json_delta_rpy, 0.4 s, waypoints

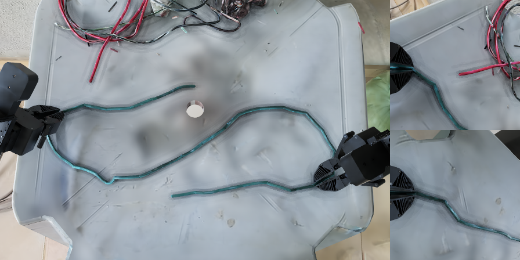R 275 -254 18, -25 44 -86, 87 50 0, 5. L 389 266 19, 42 -28 -86, -56 -83 0, 5. Camera 160 -7 867, 24 0 -97, 2 -100 1

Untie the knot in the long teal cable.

{"right": {"position": {"x": 9.4, "y": -3.7, "z": 1.0}, "rotation": {"roll": 0.1, "pitch": 0.2, "yaw": 3.4}, "grip": 0.00}, "left": {"position": {"x": -1.3, "y": 1.8, "z": -1.0}, "rotation": {"roll": 0.3, "pitch": 0.2, "yaw": 0.1}, "grip": 0.00}}
